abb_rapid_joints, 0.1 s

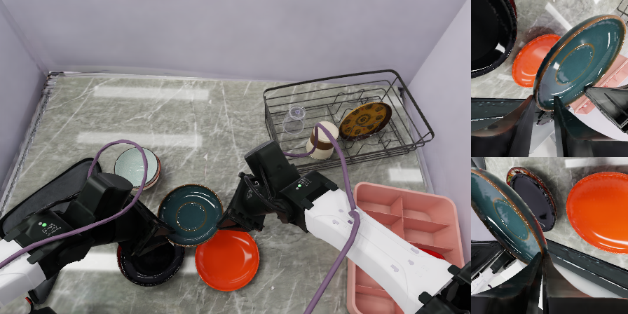R joints 37 89 64 -35 -22 59, 235 -17 151, 16 58 -80, -23 -76 -60, 4. L joints -34 64 47 -40 6 -82, 204 101 155, 39 -41 -83, 59 -57 56, 24. Camera 4 -38 827, 49 0 -87, 3 -100 2
T_ROB_R: MoveAbsJ [36.6,89.5,64.1,-35.1,-21.7,59.4], vmax, fine, tool0;
T_ROB_R: g_MoveTo 4.4;
T_ROB_L: MoveAbsJ [-34.1,64.0,47.2,-40.3,6.5,-81.9], vmax, fine, tool0;
T_ROB_L: g_MoveTo 24.1;

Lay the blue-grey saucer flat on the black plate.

T_ROB_R: MoveAbsJ [37.8,94.1,67.8,-37.3,-24.2,52.1], vmax, fine, tool0;
T_ROB_R: g_MoveTo 0.0;
T_ROB_L: MoveAbsJ [-33.5,60.8,49.5,-47.9,6.3,-81.1], vmax, fine, tool0;
